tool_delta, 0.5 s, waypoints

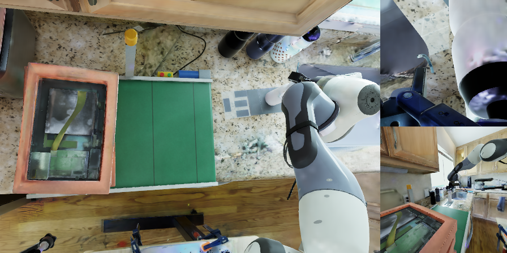R 590 750 265, 18 91 37, -89 0 45, 87. Camera 934, 24 96 13, 97 -24 0

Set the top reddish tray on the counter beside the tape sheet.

R509506392500500500501
